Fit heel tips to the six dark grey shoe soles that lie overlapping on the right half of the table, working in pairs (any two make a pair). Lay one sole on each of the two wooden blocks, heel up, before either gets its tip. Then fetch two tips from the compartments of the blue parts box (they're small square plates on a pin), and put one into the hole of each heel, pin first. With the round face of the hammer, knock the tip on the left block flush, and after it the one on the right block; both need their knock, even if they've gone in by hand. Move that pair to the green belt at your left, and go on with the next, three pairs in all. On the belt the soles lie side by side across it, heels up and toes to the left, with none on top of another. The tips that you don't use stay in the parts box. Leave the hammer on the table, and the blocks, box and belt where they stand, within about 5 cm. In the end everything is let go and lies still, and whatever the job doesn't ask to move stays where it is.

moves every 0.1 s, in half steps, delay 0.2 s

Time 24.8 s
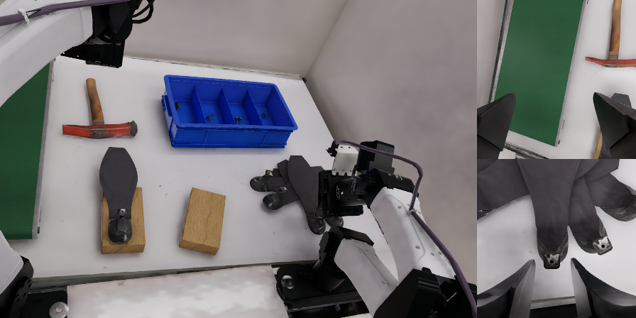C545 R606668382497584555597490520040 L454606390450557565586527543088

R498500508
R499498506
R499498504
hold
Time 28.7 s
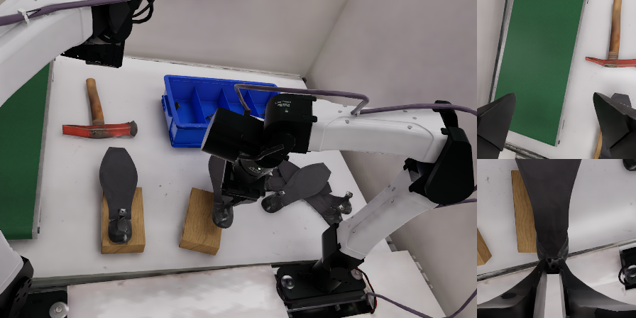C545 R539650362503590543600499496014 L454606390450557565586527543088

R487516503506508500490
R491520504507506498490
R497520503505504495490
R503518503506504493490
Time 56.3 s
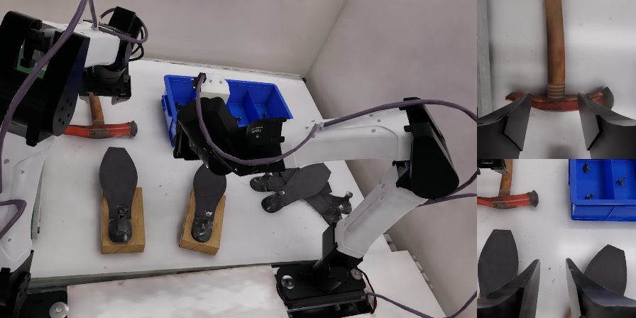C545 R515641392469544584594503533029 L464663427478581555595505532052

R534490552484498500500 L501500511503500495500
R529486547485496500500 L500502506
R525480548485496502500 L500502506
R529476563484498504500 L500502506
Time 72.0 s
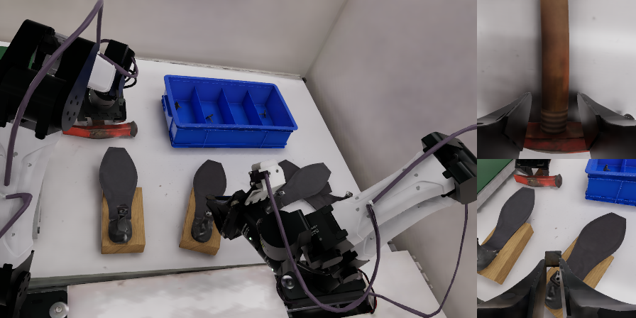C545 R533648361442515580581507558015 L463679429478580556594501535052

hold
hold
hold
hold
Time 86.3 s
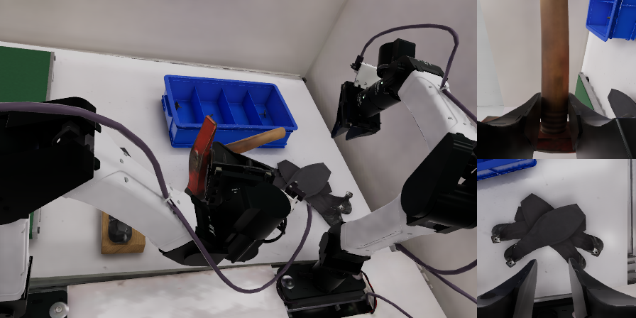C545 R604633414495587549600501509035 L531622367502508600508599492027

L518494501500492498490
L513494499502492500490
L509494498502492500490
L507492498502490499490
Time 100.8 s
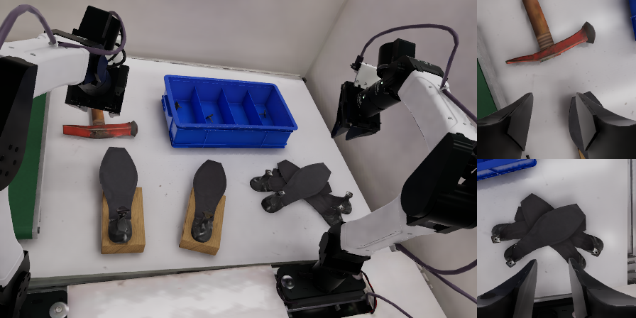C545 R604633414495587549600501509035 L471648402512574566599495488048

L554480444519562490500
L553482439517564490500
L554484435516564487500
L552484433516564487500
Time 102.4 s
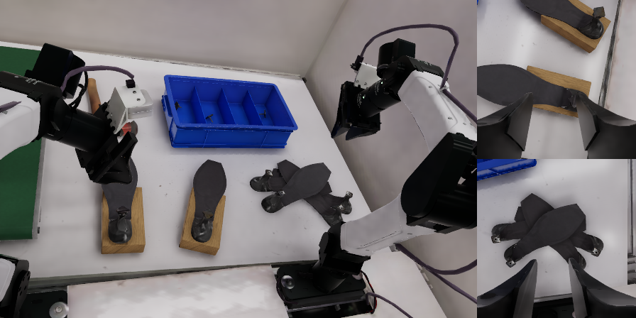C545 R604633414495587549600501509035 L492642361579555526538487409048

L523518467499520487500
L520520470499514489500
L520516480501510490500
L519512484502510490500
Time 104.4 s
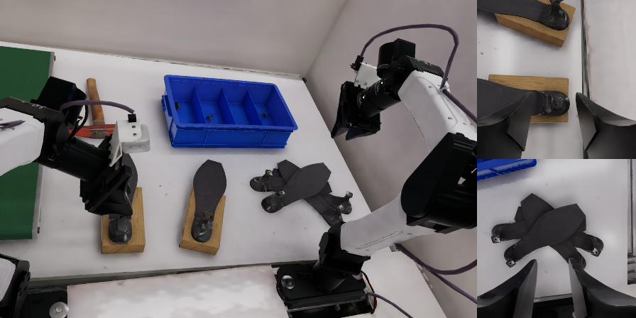C545 R604633414495587549600501509035 L496650353586550513524484404048

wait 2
L502518500
L504532501
L504540501
L502530507
L499520512506498501500
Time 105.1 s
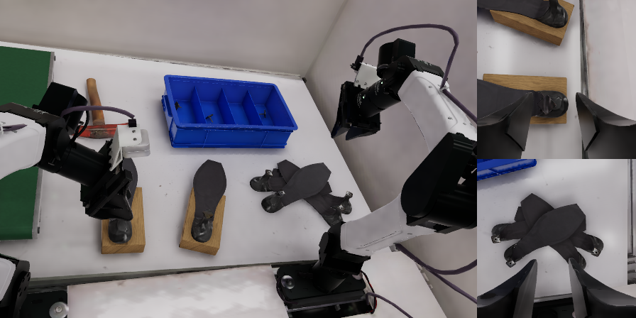C545 R604633414495587549600501509035 L497654352586550511523481405048

L499516512506498501500
L498518510
L498520508
L498520508
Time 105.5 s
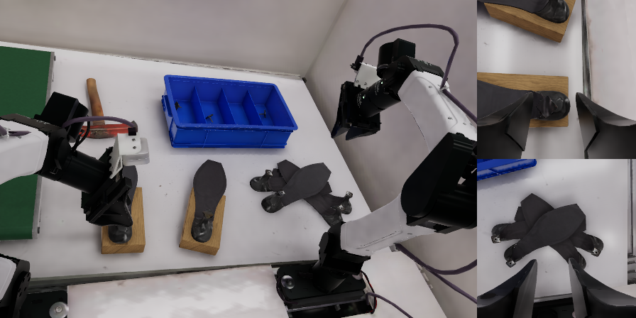C545 R604633414495587549600501509035 L497657352586550512523482405048

L498518508
L498514508
L498508508
L498504508
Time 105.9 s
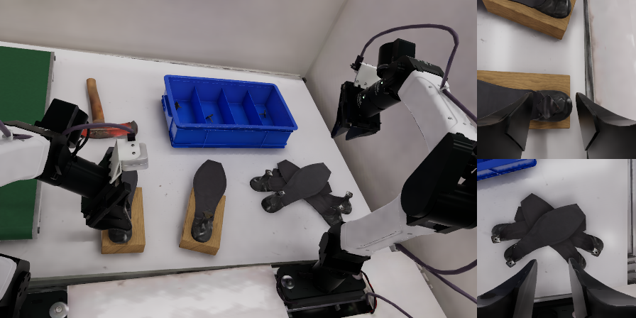C545 R604633414495587549600501509035 L497660352586550512524482405048

L498502508
L497502505
L497502503
L497502503
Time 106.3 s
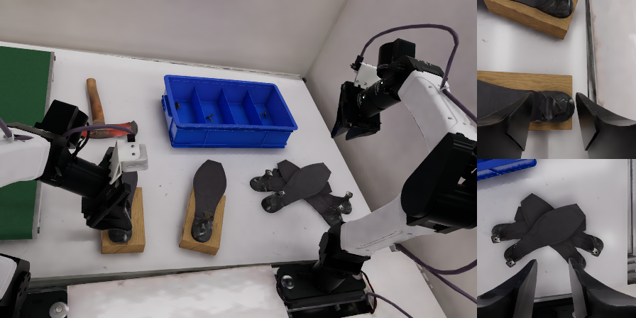C545 R604633414495587549600501509035 L497660353586550512524483404048

L497502503
L497502503
L497502503
L497502503
L497502503
L497502503
L498502501
hold
L498500501502498500460
L500500502502498500460
L500500500500500500464
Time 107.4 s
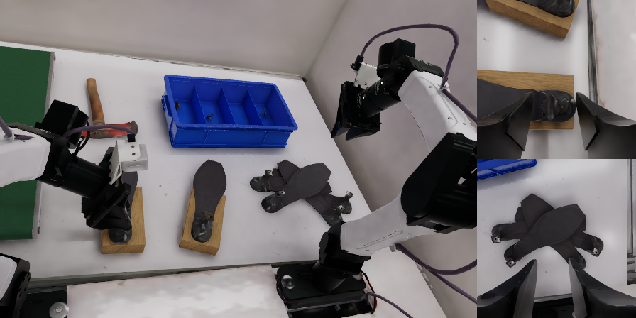C545 R604633414495587549600501509035 L497661353586550513524483404036

L500498500500500500480
L500498500500500500480
L500500500500500500480
L500470500
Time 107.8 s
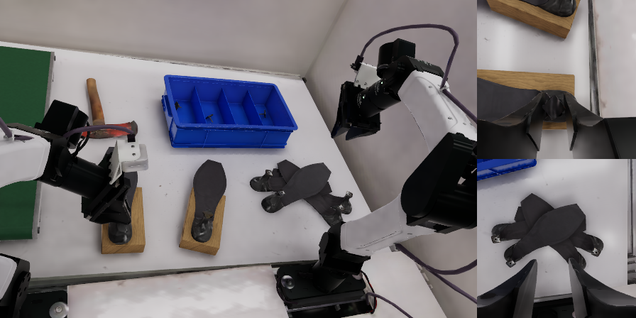C545 R604633414495587549600501509035 L497661353585550513524483404021

L500440500
L497394505
L495356511
L478376528499494498490
L462414536494486499490
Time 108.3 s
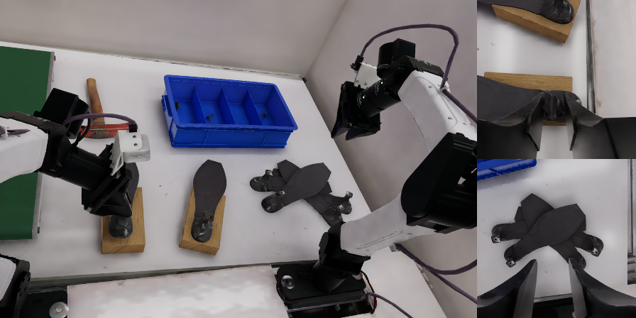C545 R604633414495587549600501509035 L497646356585550515525487404021

L460458529490484498490
L457480539488480497490
L458484551495476497490
L457480561501472496490
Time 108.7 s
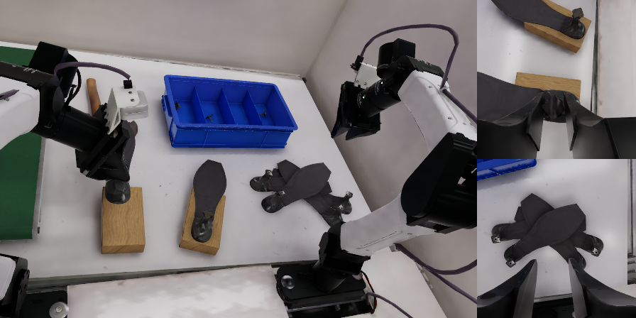C545 R604633414495587549600501509035 L491639361583552521534484407021

L454482573503470497490
L450480584505470497490
L442480597507468498490
L452480583509474498490
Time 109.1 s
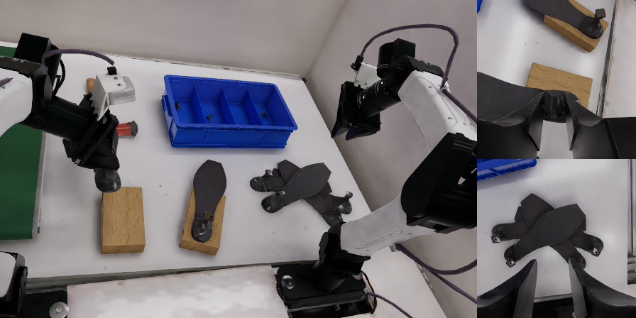C545 R604633414495587549600501509035 L485640369580552531546481414021

L452480581508474500490
L450478582508472500490
L440478596508468500490
L448480584508472500490
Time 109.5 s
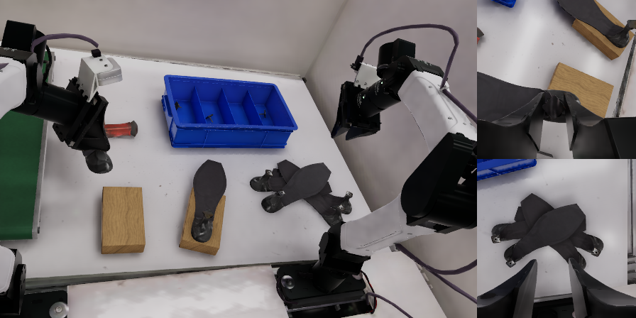C545 R604633414495587549600501509035 L478640379575552541557480421021

L448480584510472501490
L445478587510470501490
L436476597510466501490
L443476586510470502490
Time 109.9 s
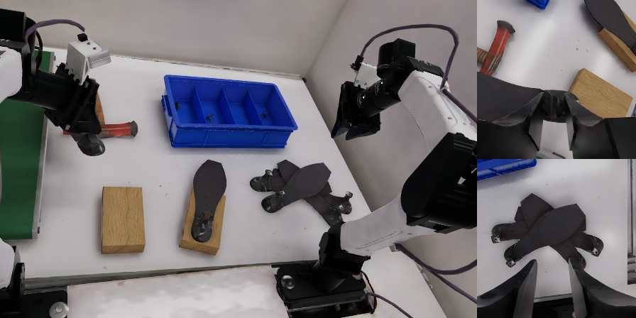C545 R604633414495587549600501509035 L470641390568552552569480431021

L441476586510470502490
L438474587510468502490
L430474598510466502490
L439476586512470503490
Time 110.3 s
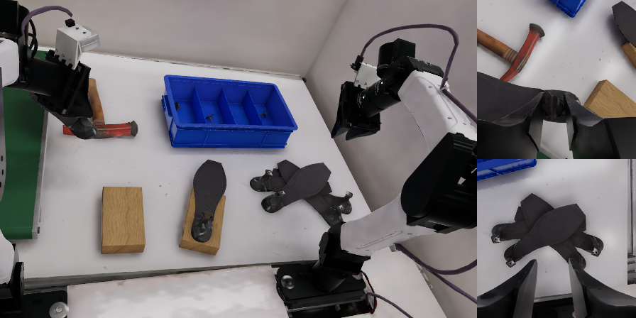C545 R604633414495587549600501509035 L464641399561553559577480439021

L439476586512470503490
L436474587512468503490
L427472599512464503490
L434472586512468503490
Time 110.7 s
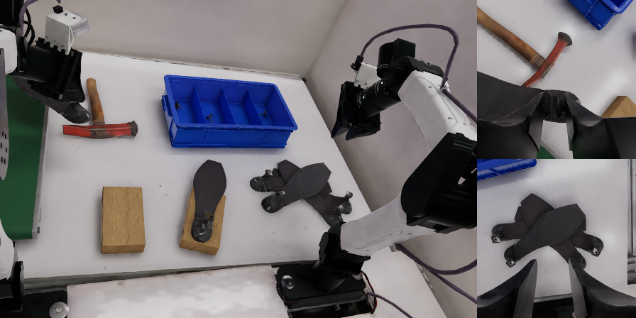C545 R604633414495587549600501509035 L457641409552553567584480450021

L433472586512468503490
L430472587512466503490
L423470600511464505490
L431472584511468505490
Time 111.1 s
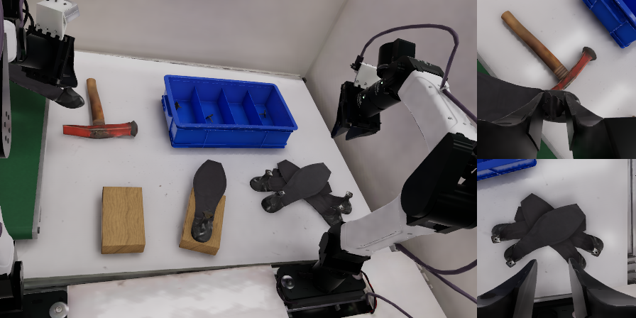C545 R604633414495587549600501509035 L449642421541554574591480464021

L431472584511468505490
L429472583512466503490
L420470595513462505490
L427470583513468505490
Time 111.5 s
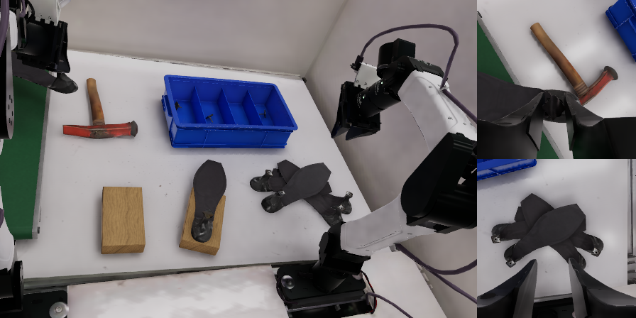C545 R604633414495587549600501509035 L443642429531555577595481475021

L426470580513466505490
L425468584513464505490
L418468595513462505490
L428470579511468505490
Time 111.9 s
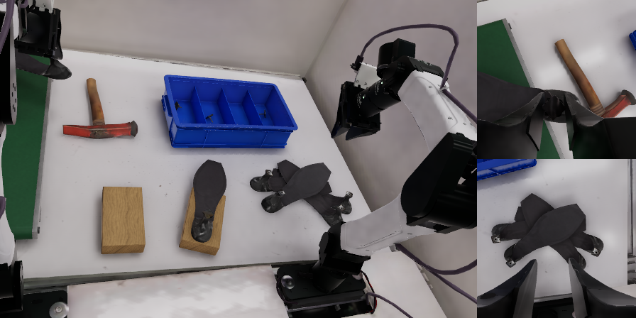C545 R604633414495587549600501509035 L436642440520555581598482488021

L427474574509464504490
L426478572508460502490
L423478575508458502490
L425496576508458502490
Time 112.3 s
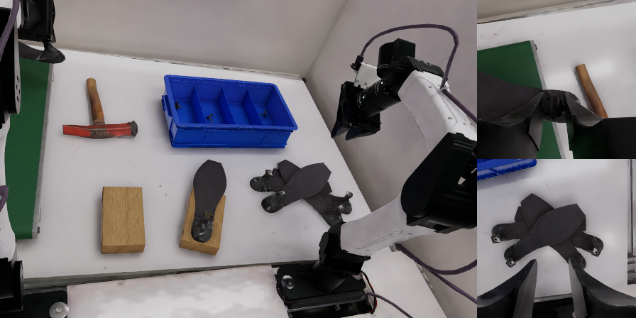C545 R604633414495587549600501509035 L428641451507553584599484502021

L429512567503462503490
L443512552503470503490
L456520536503478503490
L470520521505486503490
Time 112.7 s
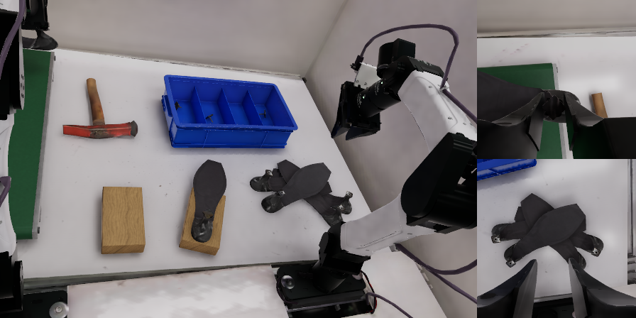C545 R604633414495587549600501509035 L420645461494553584597484518021

L475516518507490504490
L476512521511492505490
L478514521511494505490
L479516519509494504490
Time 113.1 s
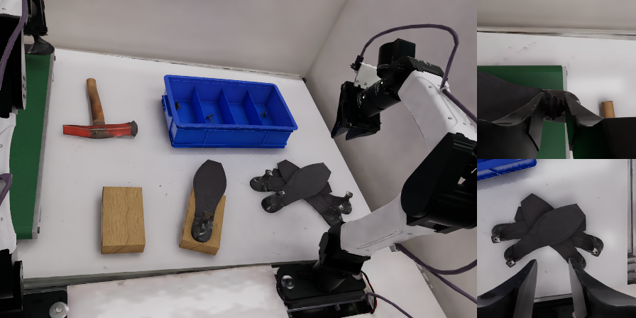C545 R604633414495587549600501509035 L418650462490555583596484522021

L479512519509496504490
L479508519511494505490
L479506517512496503490
L479506517511496505490
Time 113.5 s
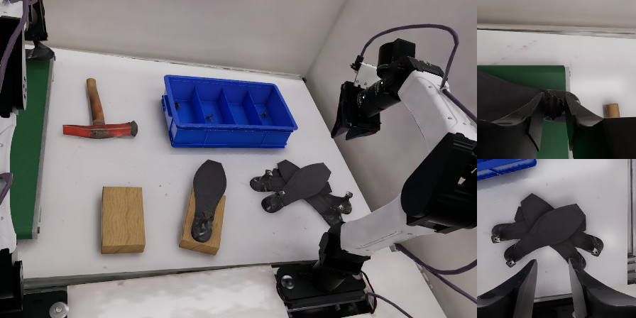C545 R604633414495587549600501509035 L418654463490555583596484522021

L479502517509496504490
L479496517509494504490
L480492515509496504490
L480486515511496505490
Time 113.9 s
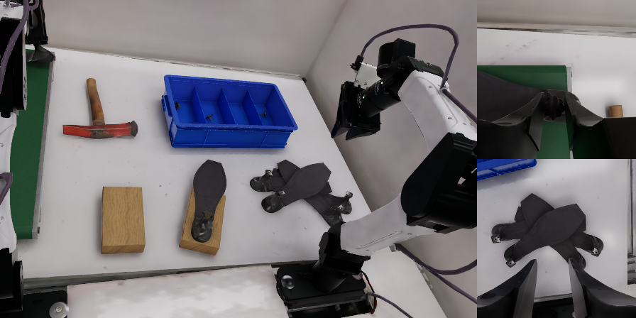C545 R604633414495587549600501509035 L418657463490555583596484522021

L480482515511496505490
L480484515511496505490
L481486512509496504490
L483490508508496502490
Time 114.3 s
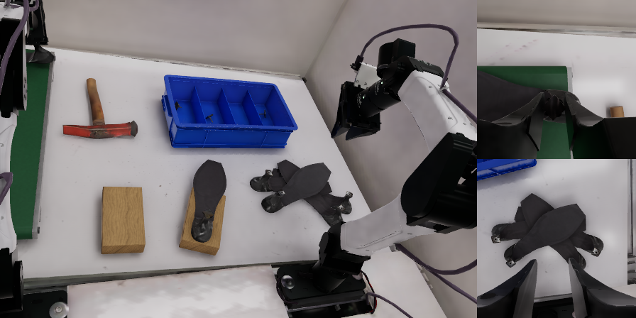C545 R604633414495587549600501509035 L417656464490553584596484522021

L486492505504496501490
L491494502
hold
hold
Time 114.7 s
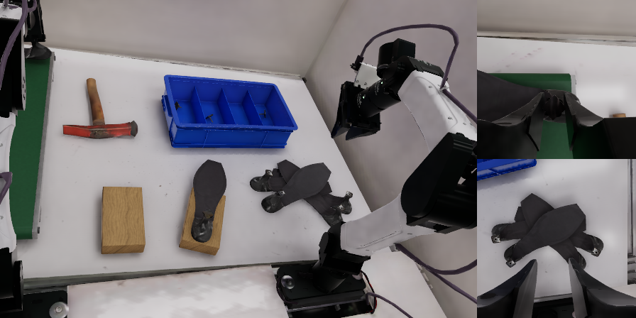C545 R604633414495587549600501509035 L415655465488551585596485523021

L502496500
L502496500
L502496500
L502496500
L502496500
L504498501
hold
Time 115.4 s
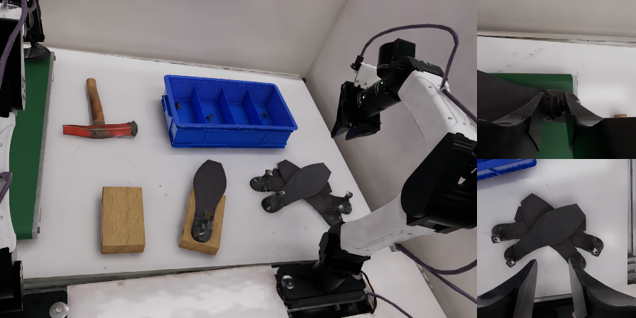C545 R604633414495587549600501509035 L415655465487551585596485523021

hold
L502502499
L502504499
L500510494500494500490
L496518491500488500490
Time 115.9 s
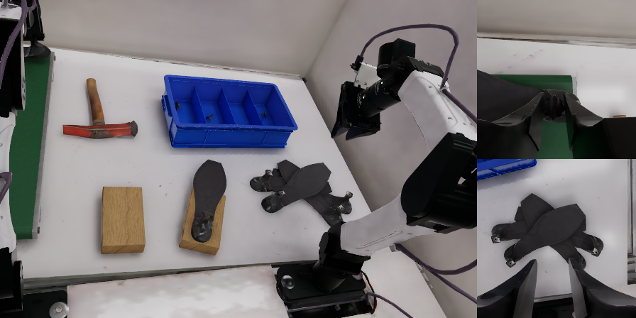C545 R604633414495587549600501509035 L415655465487551585596485523021

L495524488500486500490
L493522488500484500490
L492506492503488503490
L493504494503490503490
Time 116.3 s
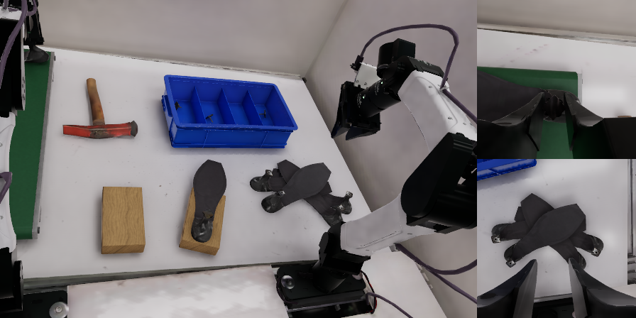C545 R604633414495587549600501509035 L414658464484552584595484528021

L496512493501494502490
L498516491
L499516489
L499516487
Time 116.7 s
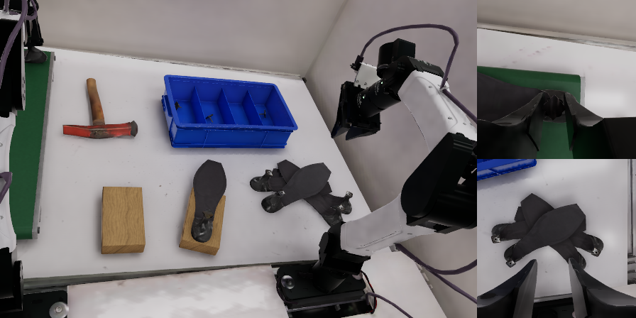C545 R604633414495587549600501509035 L413658465482550585594483530021

L499516487495496503490
L500518485493496502490
L500518485493496502490
L500516485493496502490
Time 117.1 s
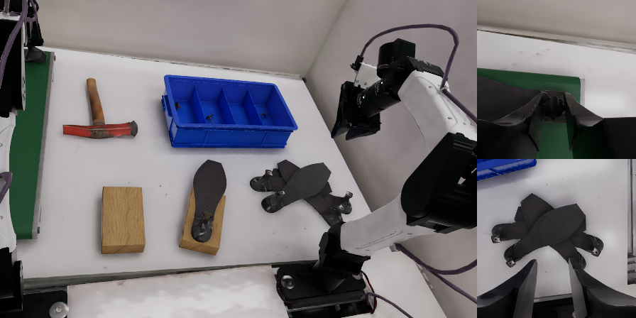C545 R604633414495587549600501509035 L413658465481549585594483530021

L500516485493496502490
L500516485494498500490
L500516485492498500490
L502516486492500498490
L503516486490500498490
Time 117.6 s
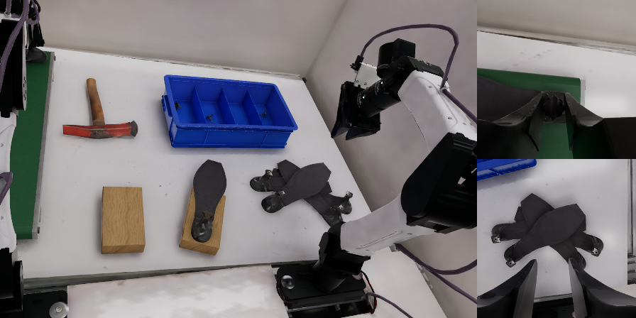C545 R604633414495587549600501509035 L413658465479547586594484531021

L503516488492500498490
L503516488492500498490
L502516490492500498490
L502516492492500498490
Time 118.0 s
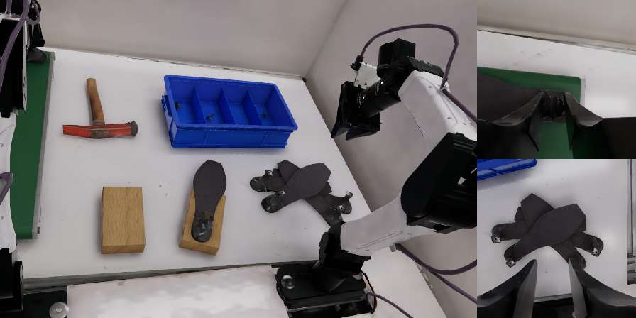C545 R604633414495587549600501509035 L413658465479548585594484531021

L501516494494500499490
L501514496
L501512496
L500512498
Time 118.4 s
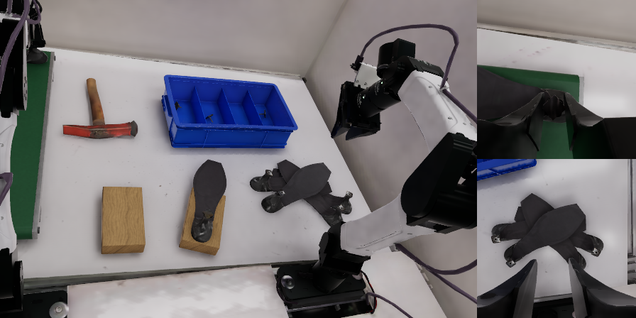C545 R604633414495587549600501509035 L414658464480549585594484531021

L499510498
L499510498
L499510498
L499510498
L499510498
L499510498
L499508498
L499510498
L499508498
L499508498
L499508498498500500526
L499508498498500500526
L499508498498500500524
L496476517512502503500
L495472519514502503500
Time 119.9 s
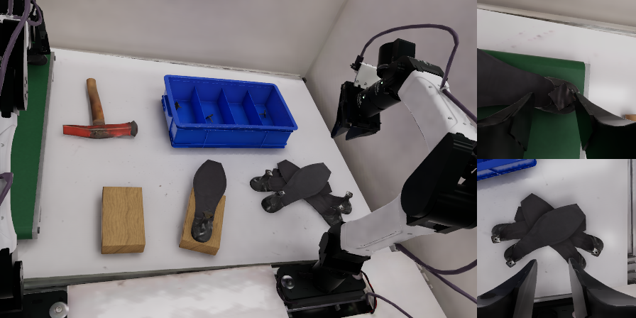C545 R604633414495587549600501509035 L414664461480556581593485533046

L495472519514502503500
L495472519514502503500
L495424519514502503500
L495376519514502503500
L514342503514504503500
L516356502514504503500
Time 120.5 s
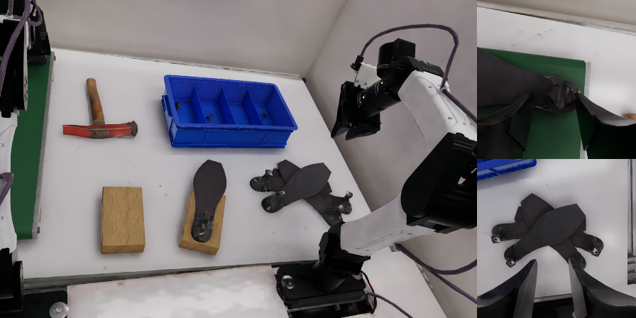C545 R604633414495587549600501509035 L414662461480556580593485534046

L538356481512506503500
L559366470512522501500
L553372477514522502500
L566380469516536502500
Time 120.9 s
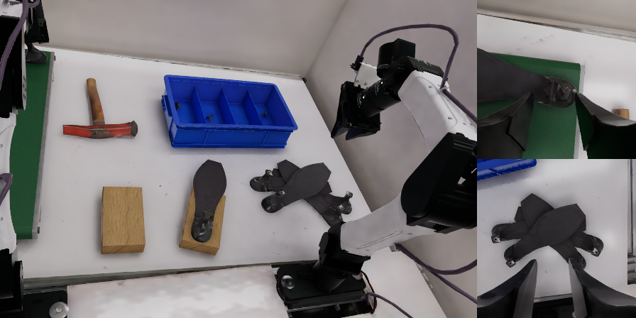C545 R604633414495587549600501509035 L415652458481558579593486533046

L581400465515544500500
L599424451511550499500
L607426447513550497500
L588420469517540498500
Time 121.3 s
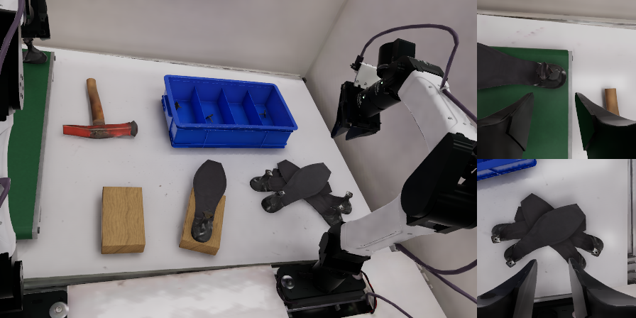C545 R604633414495587549600501509035 L420649452491560580597486522046

L594414472521540499500
L598412471521544499500
L608422456519548499500
L589416473521540499500
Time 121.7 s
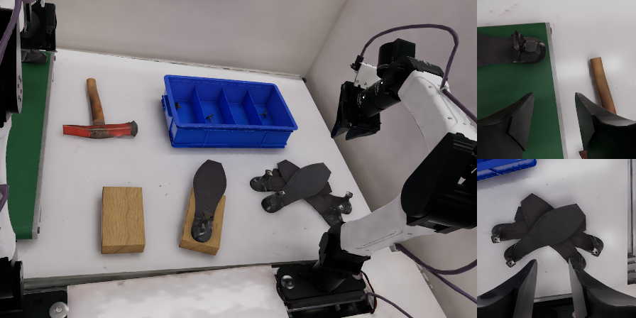C545 R604633414495587549600501509035 L430649443505563578599484506046

L592418472521540499500
L595422467521542499500
L607434451517546498500
L591430466517540498500
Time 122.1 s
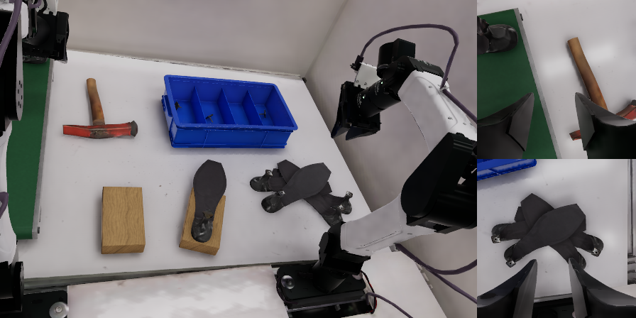C545 R604633414495587549600501509035 L439648437516562576598484492046

L591426466517540496500
L591432459517542496500
L604440442514546495500
L590440455514540495500
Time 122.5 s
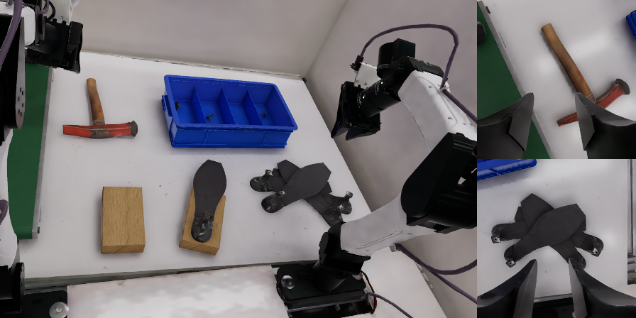C545 R604633414495587549600501509035 L447646432525562574597484480046

L594438456514542495500
L593442452514542495500
L605448436511546497500
L590446449512540495500
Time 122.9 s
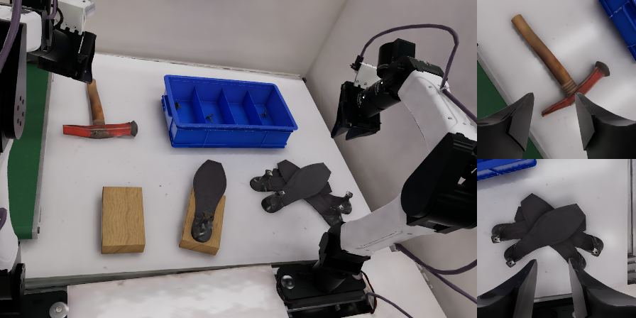C545 R604633414495587549600501509035 L457646424537563568592483465046

L589444451514540495500
L588448446512542495500
L602454433510546494500
L588452446510540492500
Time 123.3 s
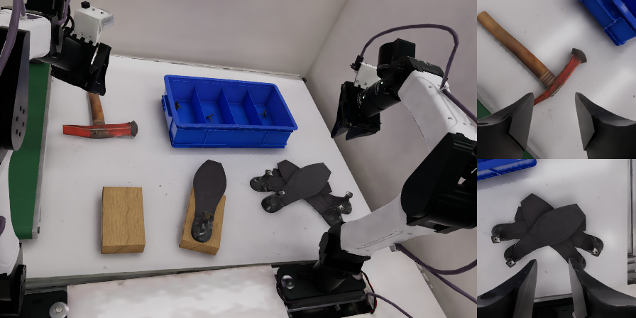C545 R604633414495587549600501509035 L466645417546564561586484452046

L589450444510540492500
L587452442510540492500
L599456428508546492500
L585456441510538492500
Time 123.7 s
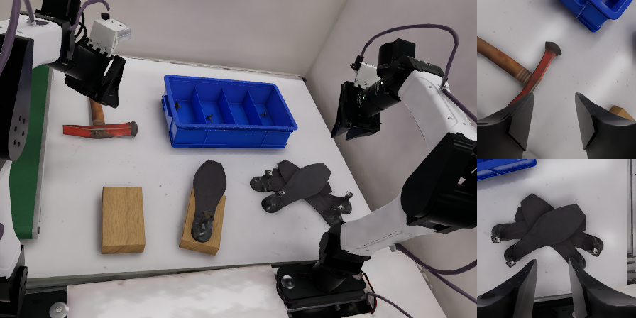C545 R604633414495587549600501509035 L474645412553565555580484442046

L584454439510538492500
L584456437508540492500
L597458426506546491500
L581458440507538489500
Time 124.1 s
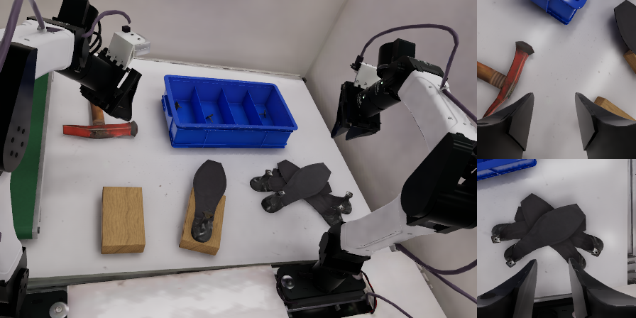C545 R604633414495587549600501509035 L483645404560566546570484431046

L580460436507538489500
L579460432507538489500
L595460421506544491500
L581456434507538489500
